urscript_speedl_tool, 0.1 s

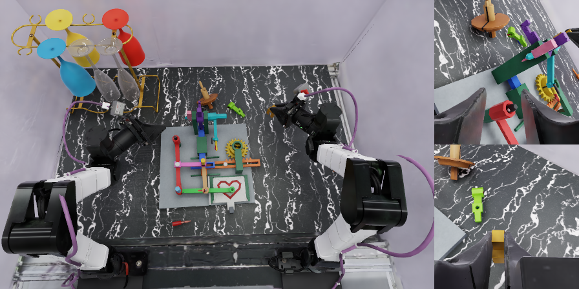R 213 713 425, -67 16 72, 74 2 68, 13. L -186 710 347, 65 13 75, 62 -66 -42, 40. Camera 839, 1 93 37, 100 -1 0

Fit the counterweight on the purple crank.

speedl(in_tool([0.056, -0.082, 0.096, 0.37, -0.04, -0.03]), a=5) # right
rq_move(255) # right
speedl(in_tool([0.000, 0.000, 0.000, 0.00, 0.00, 0.00]), a=5) # left
rq_move(142) # left
